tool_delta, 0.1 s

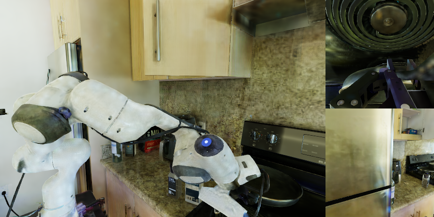R 285 409 530, 50 77 40, -63 0 78, 26. Camera 546, 0 14 99, 100 1 0

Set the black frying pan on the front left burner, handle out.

R532503475500500499475
